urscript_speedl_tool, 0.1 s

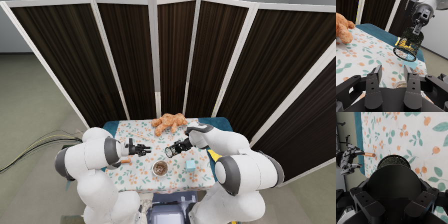R 70 938 511, -74 67 -5, 67 74 6, 82. L -146 955 514, 94 28 19, 29 -40 -87, 40. Camera 1131, 1 71 70, 100 -1 0

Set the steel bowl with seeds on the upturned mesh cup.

speedl(in_tool([-0.059, 0.038, -0.010, -0.74, -0.01, -0.01]), a=5) # right
rq_move(130) # right
speedl(in_tool([-0.086, 0.038, -0.025, 0.30, -0.31, -0.52]), a=5) # left
rq_move(135) # left
